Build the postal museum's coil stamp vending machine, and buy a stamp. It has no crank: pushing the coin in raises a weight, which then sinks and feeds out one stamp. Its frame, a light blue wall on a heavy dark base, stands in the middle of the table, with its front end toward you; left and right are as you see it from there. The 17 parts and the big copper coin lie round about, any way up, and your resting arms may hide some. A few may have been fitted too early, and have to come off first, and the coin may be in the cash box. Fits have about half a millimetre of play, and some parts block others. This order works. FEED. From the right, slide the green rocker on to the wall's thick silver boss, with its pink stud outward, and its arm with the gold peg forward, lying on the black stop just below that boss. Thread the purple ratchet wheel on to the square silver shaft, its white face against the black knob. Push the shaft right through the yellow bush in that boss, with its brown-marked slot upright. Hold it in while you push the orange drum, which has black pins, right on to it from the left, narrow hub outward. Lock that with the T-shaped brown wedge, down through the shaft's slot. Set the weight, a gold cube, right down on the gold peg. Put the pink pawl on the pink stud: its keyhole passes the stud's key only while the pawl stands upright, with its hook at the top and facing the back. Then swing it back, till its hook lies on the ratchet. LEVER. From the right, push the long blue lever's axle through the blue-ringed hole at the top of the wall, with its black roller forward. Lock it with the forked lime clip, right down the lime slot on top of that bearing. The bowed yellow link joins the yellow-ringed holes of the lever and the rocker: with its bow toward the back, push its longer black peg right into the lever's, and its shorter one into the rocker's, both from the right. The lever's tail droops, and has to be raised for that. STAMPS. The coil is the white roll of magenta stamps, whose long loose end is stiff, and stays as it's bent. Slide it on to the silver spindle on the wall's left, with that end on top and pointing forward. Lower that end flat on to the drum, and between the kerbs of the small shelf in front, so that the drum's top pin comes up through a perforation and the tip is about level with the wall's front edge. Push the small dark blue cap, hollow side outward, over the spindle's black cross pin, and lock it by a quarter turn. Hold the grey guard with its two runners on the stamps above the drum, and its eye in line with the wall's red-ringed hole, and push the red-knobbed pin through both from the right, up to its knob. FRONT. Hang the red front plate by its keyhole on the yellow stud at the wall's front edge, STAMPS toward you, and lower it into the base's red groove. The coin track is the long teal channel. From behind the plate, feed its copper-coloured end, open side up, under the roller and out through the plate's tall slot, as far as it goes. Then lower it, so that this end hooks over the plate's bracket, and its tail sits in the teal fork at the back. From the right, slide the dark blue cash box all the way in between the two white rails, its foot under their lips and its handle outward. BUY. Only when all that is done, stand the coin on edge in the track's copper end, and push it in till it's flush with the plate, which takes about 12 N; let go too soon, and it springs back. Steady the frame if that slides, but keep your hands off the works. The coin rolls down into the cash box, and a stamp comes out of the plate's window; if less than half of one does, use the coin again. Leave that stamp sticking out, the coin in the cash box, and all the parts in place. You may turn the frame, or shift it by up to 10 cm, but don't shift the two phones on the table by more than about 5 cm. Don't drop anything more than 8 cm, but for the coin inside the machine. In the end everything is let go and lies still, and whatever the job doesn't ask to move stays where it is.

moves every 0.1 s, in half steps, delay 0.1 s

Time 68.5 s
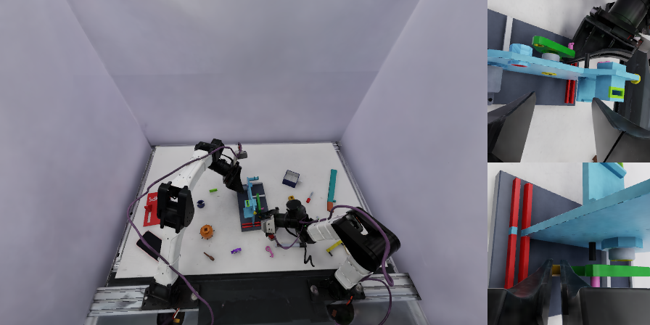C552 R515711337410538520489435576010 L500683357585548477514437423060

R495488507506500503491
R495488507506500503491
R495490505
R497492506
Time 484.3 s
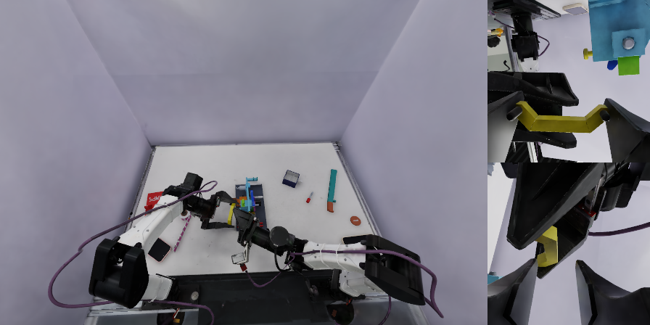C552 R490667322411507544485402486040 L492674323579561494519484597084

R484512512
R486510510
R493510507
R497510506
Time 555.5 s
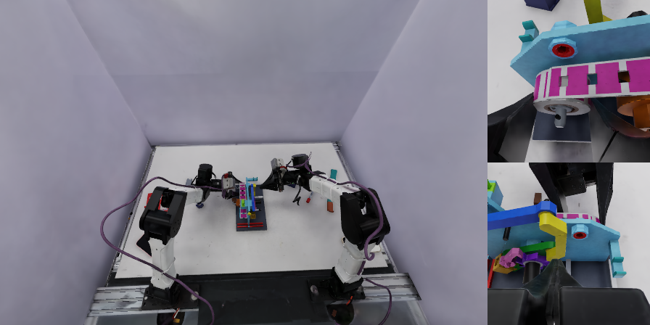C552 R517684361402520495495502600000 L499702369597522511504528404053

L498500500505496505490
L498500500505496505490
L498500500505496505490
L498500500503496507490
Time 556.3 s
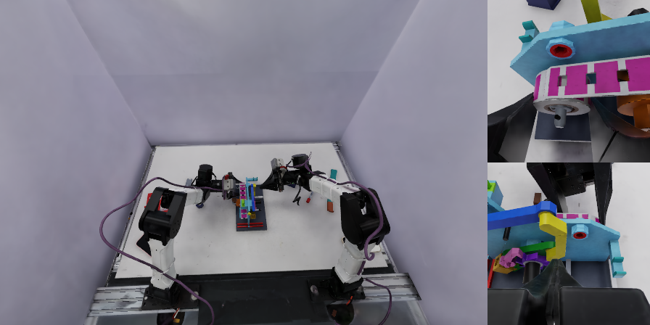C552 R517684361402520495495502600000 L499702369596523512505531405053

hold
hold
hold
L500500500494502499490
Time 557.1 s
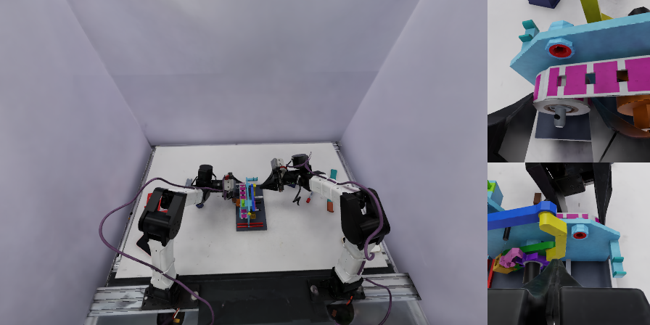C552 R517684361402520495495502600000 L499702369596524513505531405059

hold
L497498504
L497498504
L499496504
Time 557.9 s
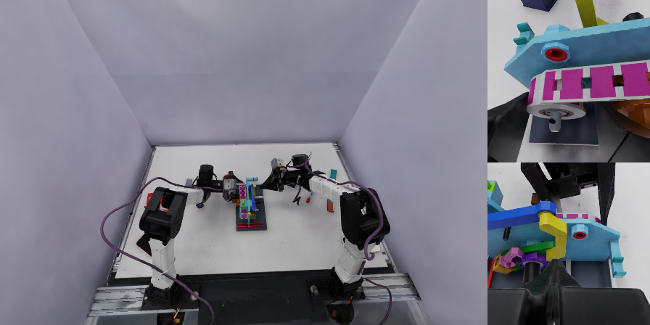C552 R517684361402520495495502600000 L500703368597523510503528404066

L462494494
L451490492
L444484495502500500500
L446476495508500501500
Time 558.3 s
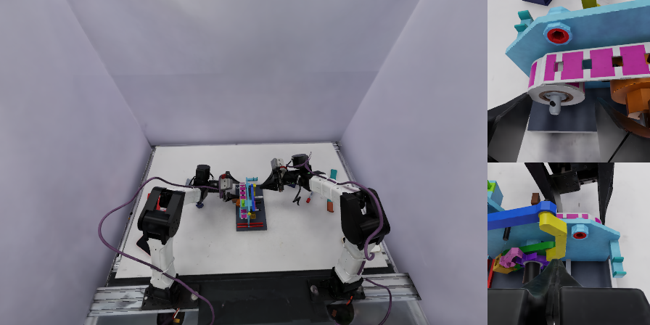C552 R517684361402520495495502600000 L495704368597523510504525403066

L462470494510500502500
L481468493510502502500
L493468493510502502500
L497472493508502501500
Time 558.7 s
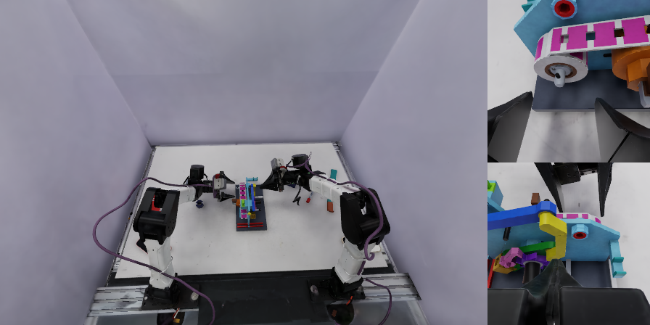C552 R517684361402520495495502600000 L490704368597523511505525403066

L499474496508502499500
L499472496508502499500
L498474498508502499500
L498484498
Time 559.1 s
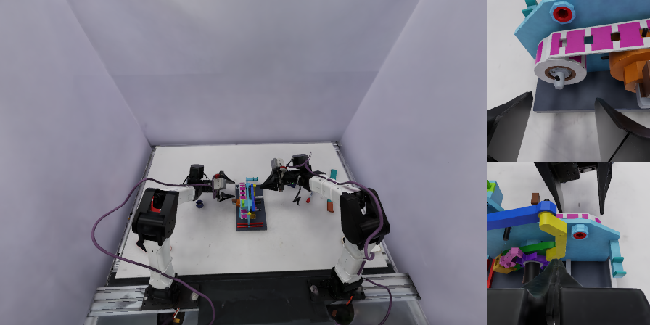C552 R517684361402520495495502600000 L490701368597523510504527404066

L499496496
L498506498
L498508498
L498508498
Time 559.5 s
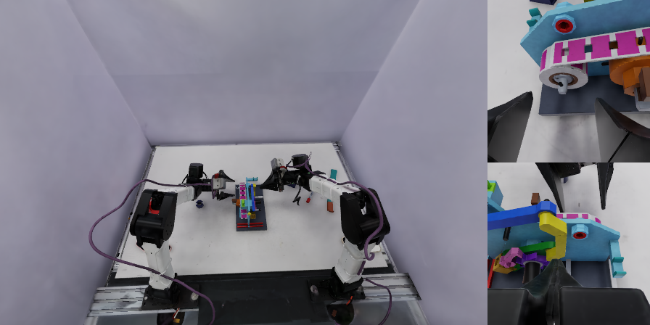C552 R517684361402520495495502600000 L490699368597522510503529404066

L498508498
L498508500
L498508498
L498506500
L498506498
L498506498
L500506498
L500506498
L500506498
L500506498
L500504500
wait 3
L476504500483490505500
L451506502464482508500
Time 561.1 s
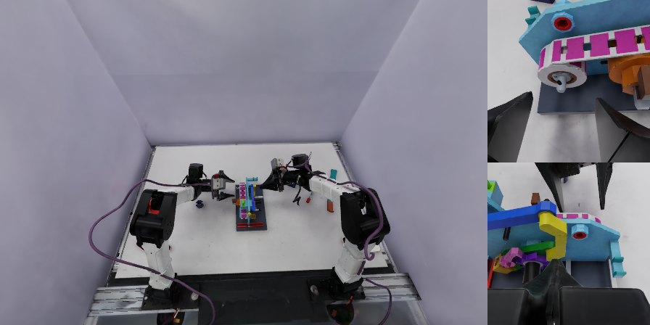C552 R517684361402520495495502600000 L489700367597523510503528404066

L433494514443466513500
L429474529430452517500
L433448540424440518500
L437432539422432520500
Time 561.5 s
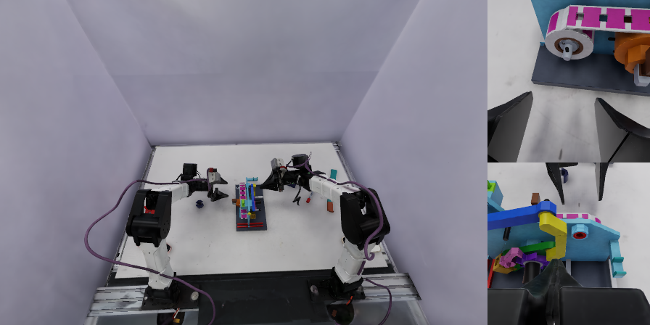C552 R517684361402520495495502600000 L480701369594530516516504401066

L436422530421426516500
L431418527421420514500
L430426517419416511495
L431432511420414509495
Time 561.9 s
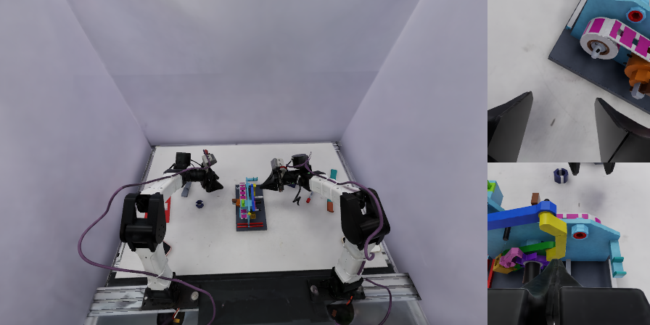C552 R517684361402520495495502600000 L472692374584545530545472415065

L433442501422414508495
L436450494422414508500
L435460488424414508500
L438468484424414508500
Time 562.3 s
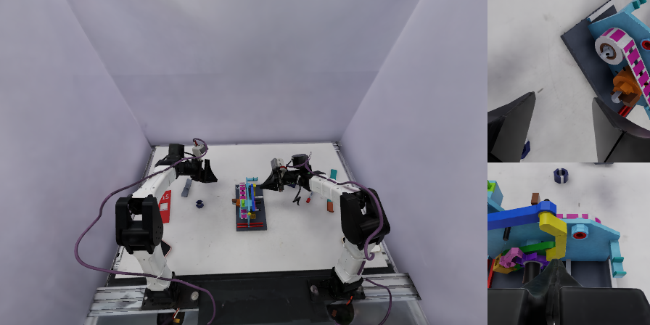C552 R517684361402520495495502600000 L464687375570561538571448452060

L439484478423416510500
L439498474423416510500
L442520468421418514500
L443542465417420515500
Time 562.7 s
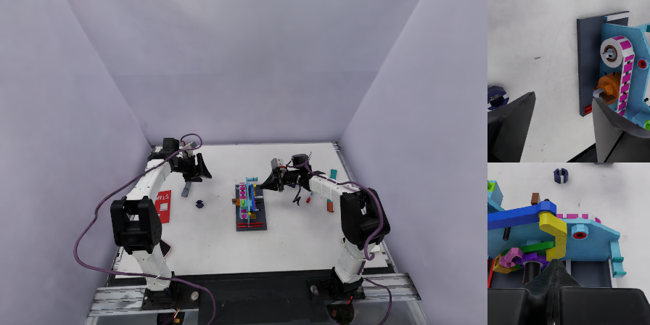C552 R517684361402520495495502600000 L457683372555575537581442499060

L444558459412422518500
L445564453412424520500
L444560446413426525500
L444558442414428529500
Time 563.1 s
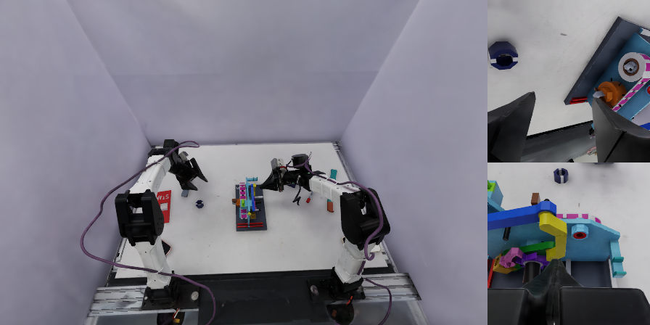C552 R517684361402520495495502600000 L450692367541589518576455548060

L447554451424434532500
L450554458434440534500
L468558460451458529500
L481562465466474523500
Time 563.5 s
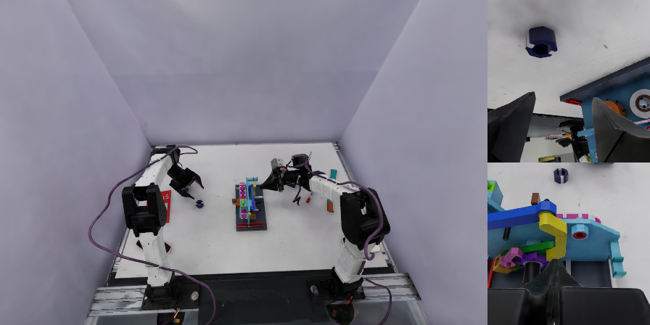C552 R517684361402520495495502600000 L445701361530595496561484578060

L488544474479486517500
L491532480486492514500
L489520494492496513500
L488514496496498512500
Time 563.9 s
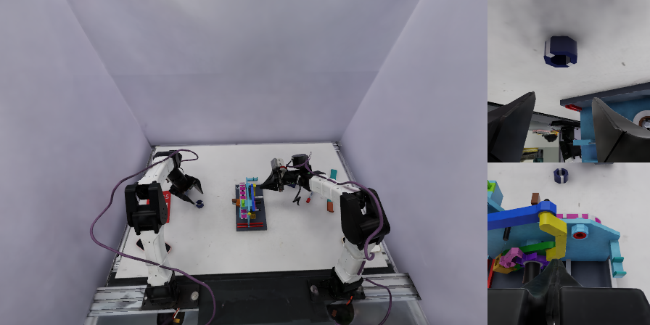C552 R517684361402520495495502600000 L444706358527596488555494584060

L489514494494498511500
L489514494494498511500
L491512494494498509500
L493508495497500508500
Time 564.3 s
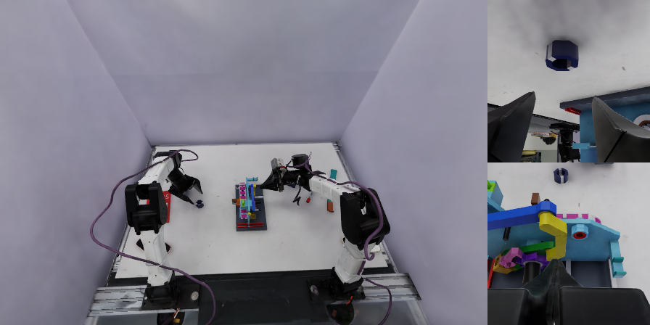C552 R517684361402520495495502600000 L443707358525596488554496584060

L497504495
hold
L502498498
L504498499
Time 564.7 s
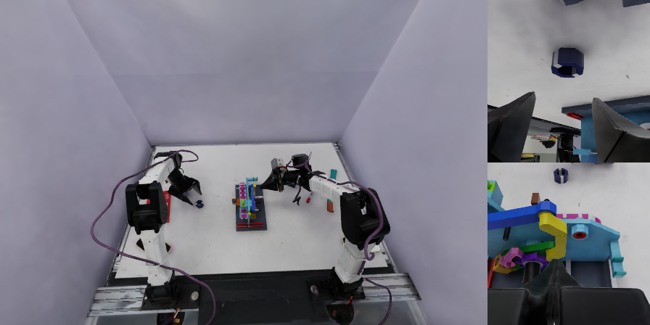C552 R517684361402520495495502600000 L442708357522597487554499584060

L506496499
L504496501
L504496501
L502496500
hold
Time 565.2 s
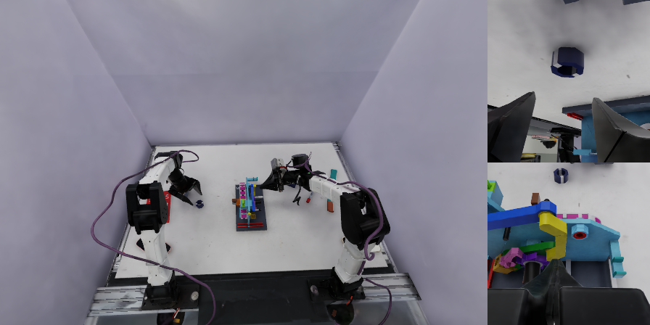C552 R517684361402520495495502600000 L442708357522597487554499584060

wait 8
L506516503
L509534506502498500500
L511544506504498501500
L509540508
L508536511506498501500
L506532513506496501500
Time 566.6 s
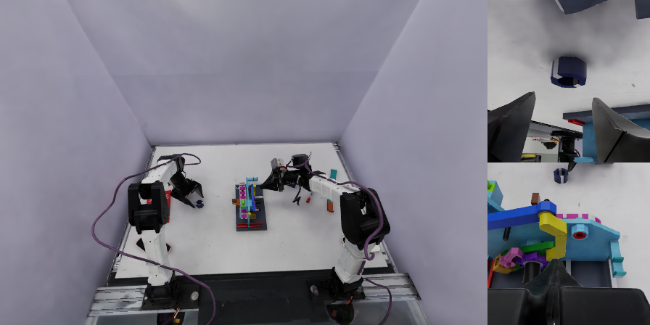C552 R517684361402520495495502600000 L444713356522597486554500584060

L507532509
L505528507
L505526507
L503526505500498500500
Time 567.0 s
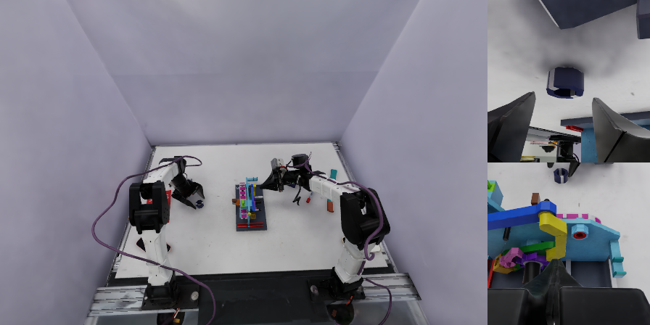C552 R517684361402520495495502600000 L444716356521597487554499584060

L506526501
L506526501
L504526499
L504522501
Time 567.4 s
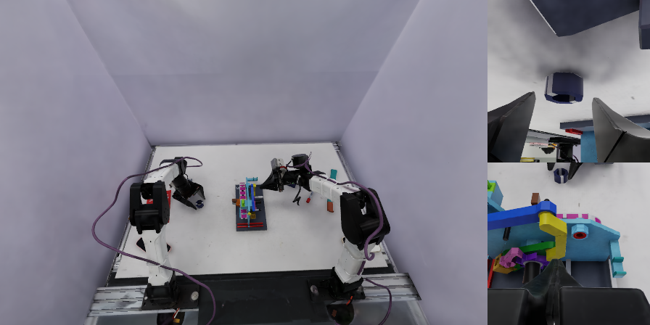C552 R517684361402520495495502600000 L445717356521597488554499584060

L502518502
L501516504
L502516502
L502516502
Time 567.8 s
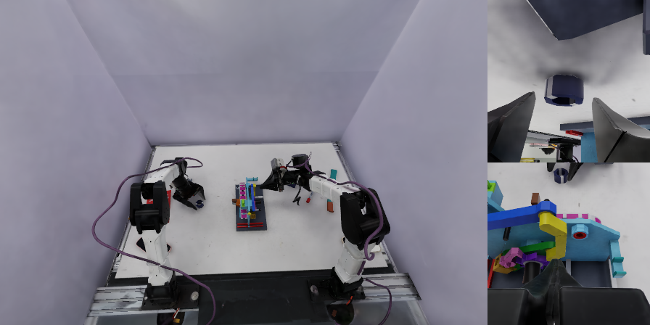C552 R517684361402520495495502600000 L445718356521597488554498584060

L502514502
L502512500
L502506500
hold
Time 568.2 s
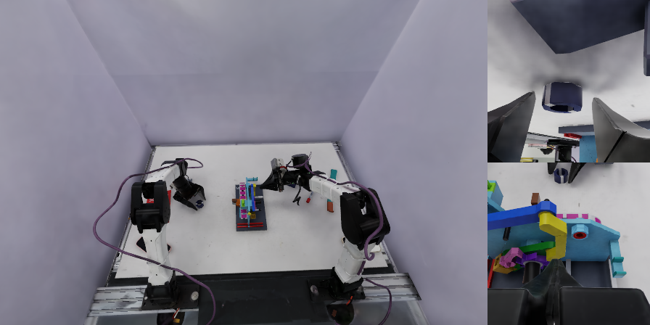C552 R517684361402520495495502600000 L445720356521597488553499585060

hold
hold
L500498500500500500463
L500498500500500500463
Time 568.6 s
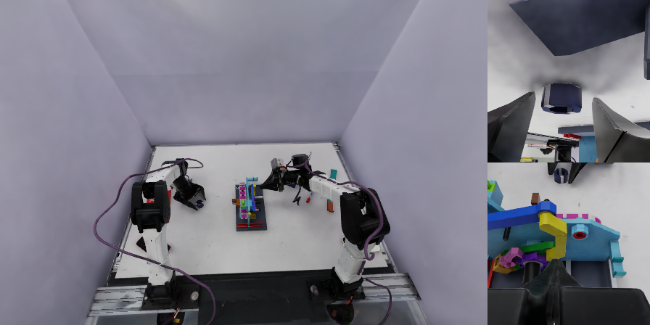C552 R517684361402520495495502600000 L445720356521597487553499585055

L500498500500500500474
L500498500500500500489
L500498500500500500489
L500498500500500500489
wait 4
L500474490496500499490
L501450480490500498490
L500418498513516496490
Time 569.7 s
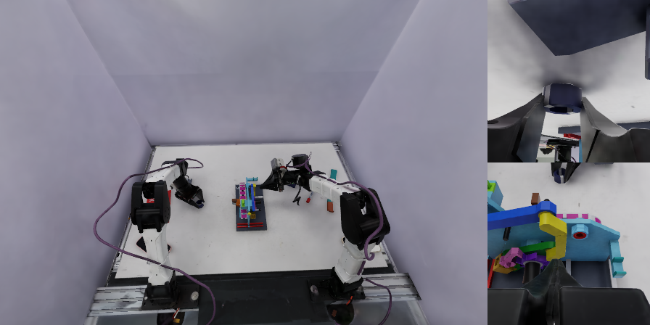C552 R517684361402520495495502600000 L445720356521597486553500585036

L496390526540534492490
L494378536566554490490
L494368536582566491490
L491378529590574496490
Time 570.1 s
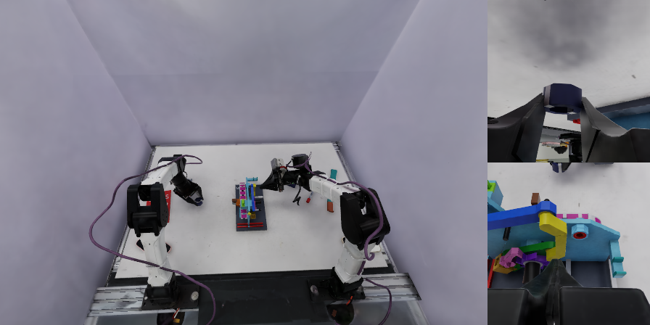C552 R517684361402520495495502600000 L446709356523597495563489577036

L491398521589578502490
L492416523588580508490
L493424529591580511490
L500432540593582513490
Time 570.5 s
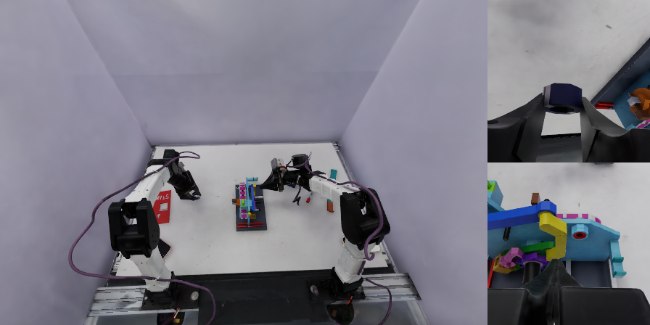C552 R517684361402520495495502600000 L446696356528594521583465543036

L509436548597586514490
L517446559597586514490
L522454564597588516490
L529460571599588516490
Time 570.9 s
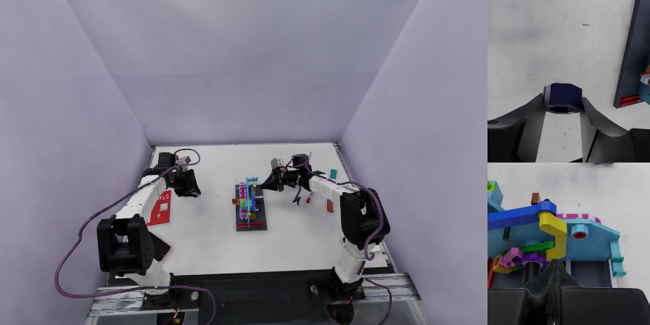C552 R517684361402520495495502600000 L448691358537583541592460497036

L537460575601588516490
L547462574603590514490
L557462574605590515490
L564466571605590513490
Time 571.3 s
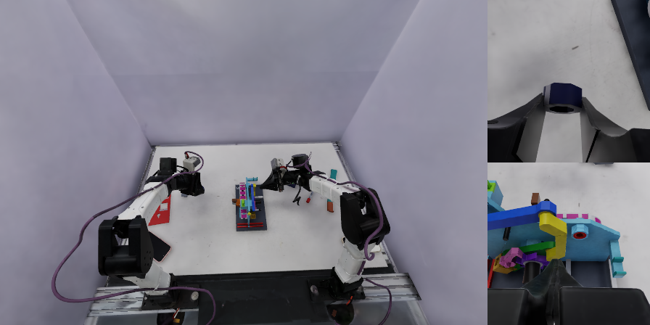C552 R517684361402520495495502600000 L452693363552569550583473452036

L570474568606590511490
L574490558604588511490
L577502551602586508490
L579500537604584507490
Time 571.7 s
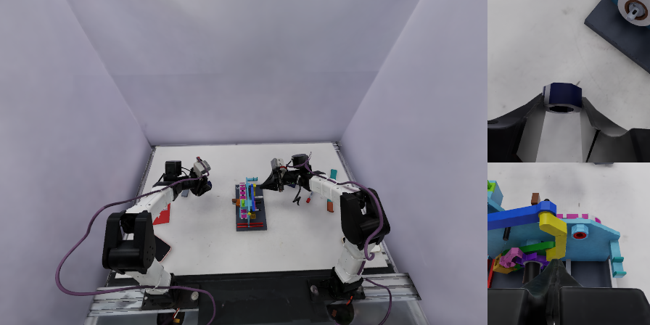C552 R517684361402520495495502600000 L461695370570552549557501418036

L580492529609582503490
L580486517611578500490
L580482505612576496490
L578482494604568494490
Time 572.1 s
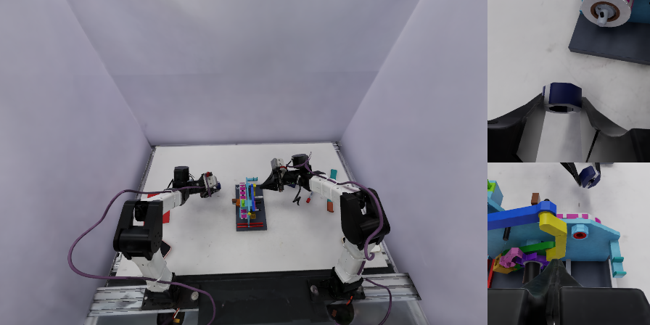C552 R517684361402520495495502600000 L472701371585536538526534410036

L573482487596560493490
L573484485572544493490
L576488484550530494490
L554482490533518495490
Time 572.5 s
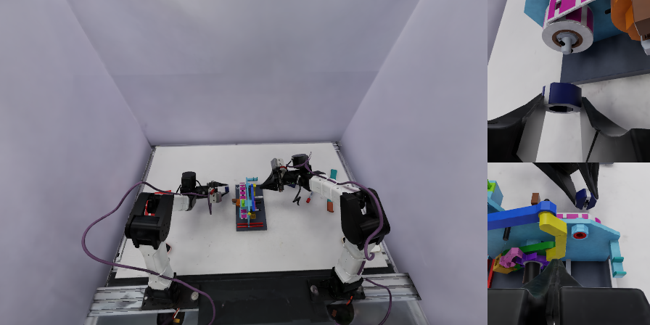C552 R517684361402520495495502600000 L483704369594523524505561421036

L531478497525512496490
L505478507519504495490
L499482508515502496490
L497484506513502496490
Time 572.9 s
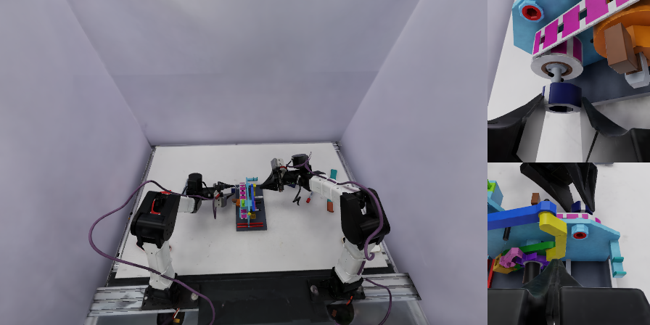C552 R517684361402520495495502600000 L489703367596521520501567426036

L497488504511502498490
L498492502509502497490
L496496501
L496500501
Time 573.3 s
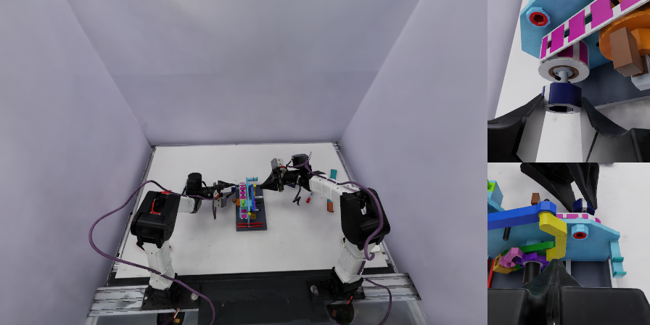C552 R517684361402520495495502600000 L489702368596519520501570429036

L496500501
L496500501
hold
hold
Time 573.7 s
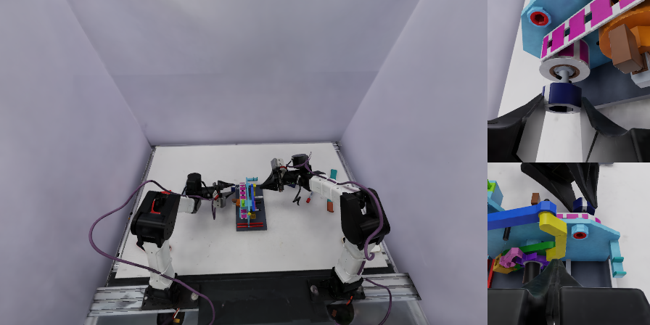C552 R517684361402520495495502600000 L489702368596518520501571430036

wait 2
L504502501
L508504501498498502490
L508504501
L508504501
L504504503
L503504505
L503504505
L503504505
L503504505
L504504503
L504502503
hold
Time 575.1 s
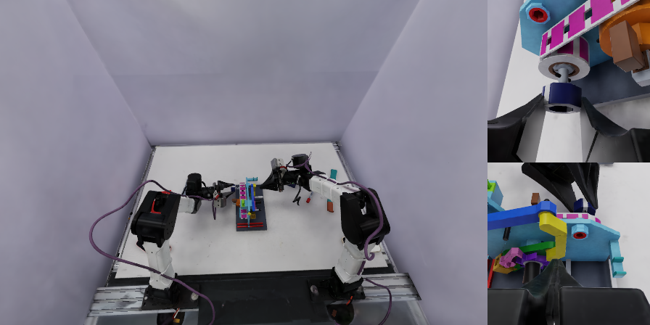C552 R517684361402520495495502600000 L489702368596519521502571429036

hold
hold
hold
hold
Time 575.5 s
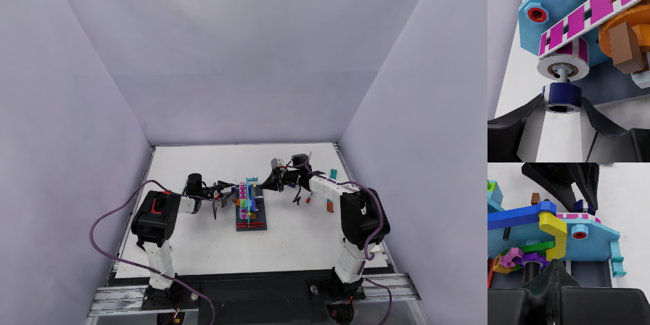C552 R517684361402520495495502600000 L489702368596519521502570429036

L504496501
L504496501
L506496499
L506496501
L508496501
L506496501
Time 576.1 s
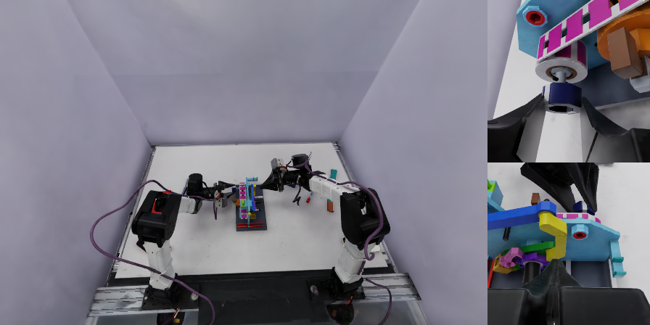C552 R517684361402520495495502600000 L490703368596519521502570428036

L506494503
L506494503
L506494501
L506494503
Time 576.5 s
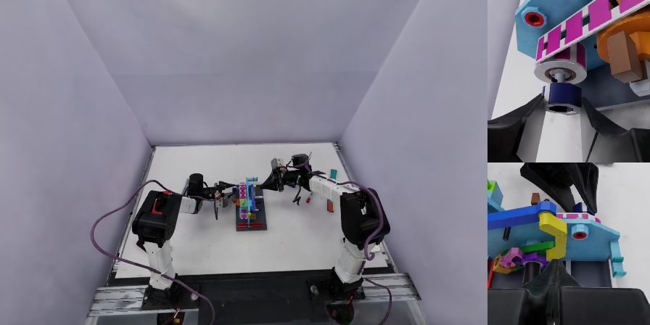C552 R517684361402520495495502600000 L490703368596519521502569428036

L506492501
L506492501
L506492501
L506492501
L504494499
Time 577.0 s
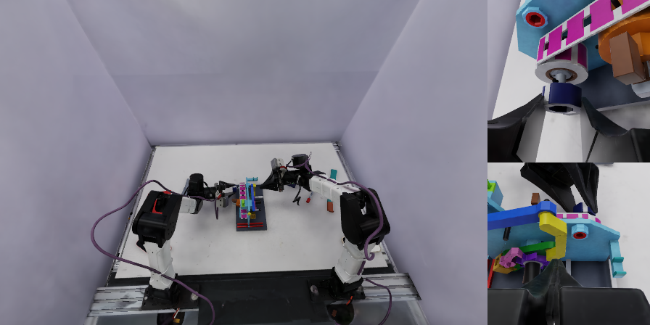C552 R517684361402520495495502600000 L490703368596519522502570428036

L502496500
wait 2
L502498500
L506498499500502500490
L510498500
L512498500
L514498500
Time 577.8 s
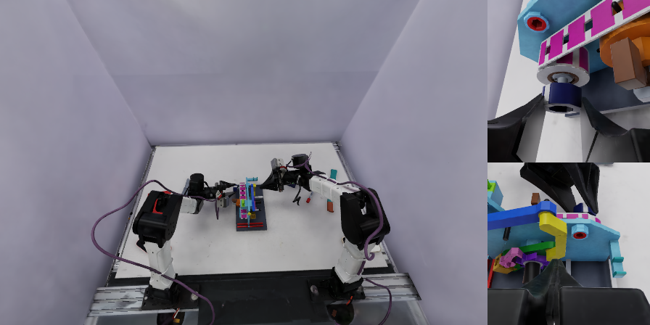C552 R517684361402520495495502600000 L491702368596519522502570429036

L516498499
L516498499
L518498499
L514498500
